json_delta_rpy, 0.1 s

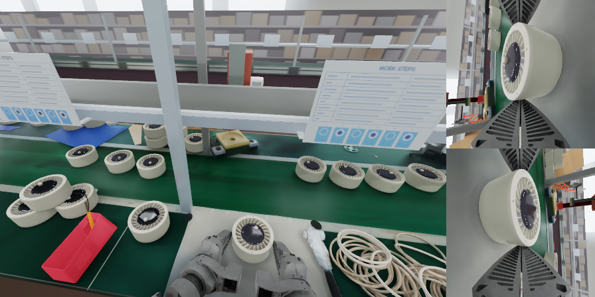R 214 -160 50, 89 -4 -45, 44 -10 89, 0. L 255 -3 47, 81 -38 -45, -44 11 -89, 0. Base. Camera -115 24 648, 84 -1 -55, 0 -100 1

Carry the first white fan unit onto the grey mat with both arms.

{"right": {"position": {"x": 1.0, "y": -5.9, "z": 2.6}, "rotation": {"roll": -0.3, "pitch": -0.5, "yaw": -0.3}}, "left": {"position": {"x": 3.2, "y": 6.6, "z": -0.3}, "rotation": {"roll": 0.3, "pitch": -0.3, "yaw": 0.3}}}
